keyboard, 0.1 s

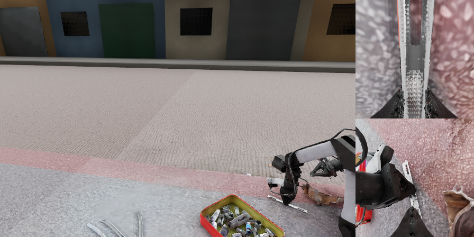R 671 619 883, -79 59 16, 60 70 37, 0. L 539 746 834, 0 100 -2, 61 1 79, 21. Camera 1063, 0 35 94, 100 0 0

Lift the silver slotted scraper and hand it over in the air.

L> f1 x21
